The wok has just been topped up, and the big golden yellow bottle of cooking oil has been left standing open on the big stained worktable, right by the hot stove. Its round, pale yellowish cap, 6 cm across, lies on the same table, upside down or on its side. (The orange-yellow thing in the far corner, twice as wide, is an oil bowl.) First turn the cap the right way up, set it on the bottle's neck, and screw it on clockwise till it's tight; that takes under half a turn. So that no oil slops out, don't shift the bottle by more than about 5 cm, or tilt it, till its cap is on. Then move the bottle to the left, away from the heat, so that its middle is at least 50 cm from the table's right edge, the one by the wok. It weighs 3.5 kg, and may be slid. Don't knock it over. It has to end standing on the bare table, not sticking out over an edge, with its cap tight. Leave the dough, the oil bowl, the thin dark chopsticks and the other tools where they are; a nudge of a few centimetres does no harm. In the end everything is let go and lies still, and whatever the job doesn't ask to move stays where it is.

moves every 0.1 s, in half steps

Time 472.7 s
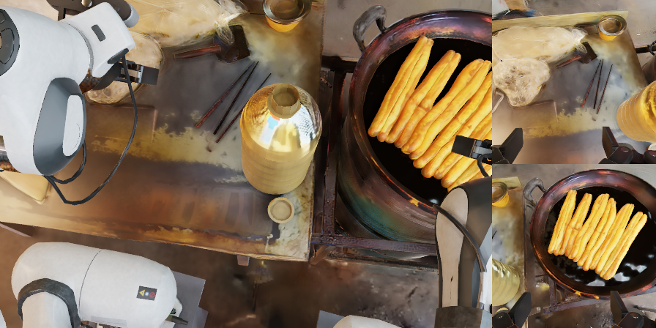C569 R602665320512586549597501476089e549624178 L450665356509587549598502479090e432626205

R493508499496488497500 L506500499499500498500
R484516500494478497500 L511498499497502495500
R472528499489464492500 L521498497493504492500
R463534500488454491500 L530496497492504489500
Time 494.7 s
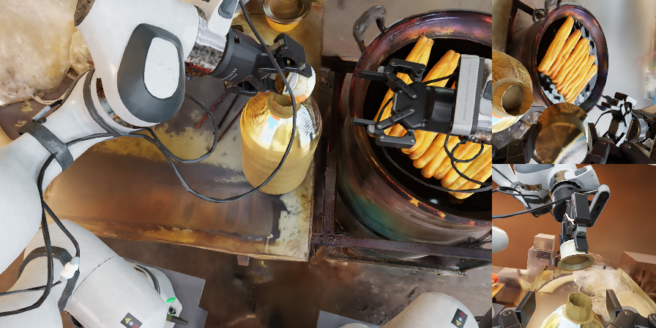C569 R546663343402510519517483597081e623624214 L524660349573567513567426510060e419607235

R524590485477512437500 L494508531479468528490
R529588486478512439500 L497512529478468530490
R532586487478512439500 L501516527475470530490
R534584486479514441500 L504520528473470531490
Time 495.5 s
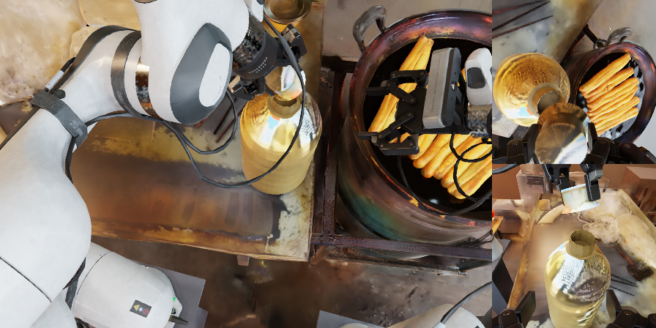C569 R553676341424560524521489597081e602611207 L520665352541589521574454550060e435605232

R541584487477514442500 L514526522471470530490
R543582488477514442500 L517526518470470528490
R545582487477514442500 L518526515470470528490
R548582487477512442500 L518528515468470529490
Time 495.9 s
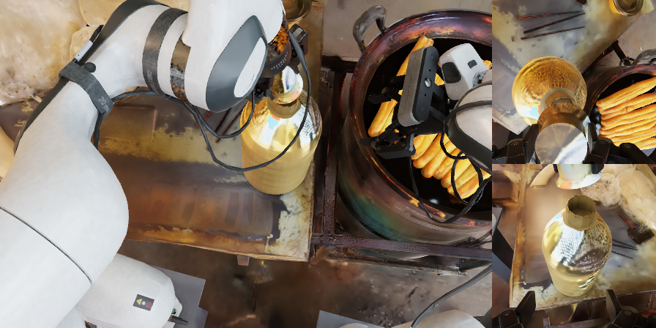C569 R557683340443579522525491596081e594607207 L519669352523596517568472568060e442602237

R548580487478512444500 L518528515470472528490
R543568490481510458500 L520520516474482519490
R541564491483510461500 L522518515476484515490
R543560490485508465500 L520516512476486515490
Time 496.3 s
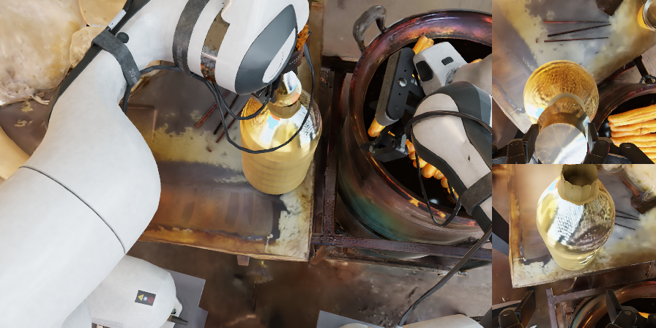C569 R560688340460590518527492596081e587604209 L519673353510599511560485579060e447600244

R543556490485508465500 L519516510476486515490
R538550491486508471500 L521512509479490512490
R535546492487506473500 L522514511481494508490
R535546492488506474500 L521516509483496507490
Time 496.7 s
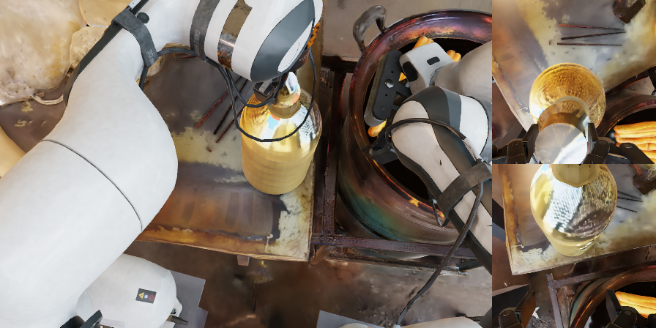C569 R561691339471594516529493595081e584603211 L519675353502600507553493584060e450599249

R535544492488506474500 L518520508485498506490
R535542492489506476500 L519520506484498504490
R533538493489504481500 L519514506486502503490
R531536494491502484500 L519510506487504500490
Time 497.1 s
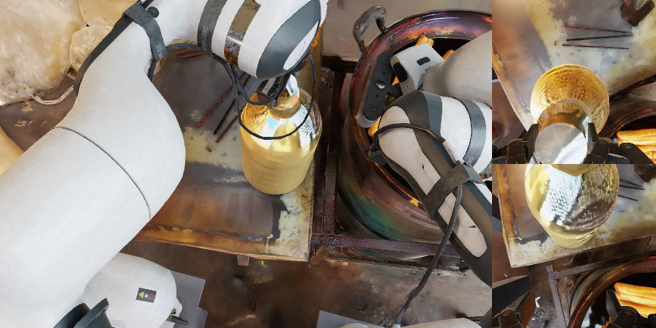C569 R562693339478596515530493595081e582602212 L519677353499600504551496586060e451598251

R529532495492502489500 L520504507488504500490
R529530495492502490500 L519502506490504499490
R529528495492502490500 L519502506490506499490
R527528495492502490500 L519504506490506499490
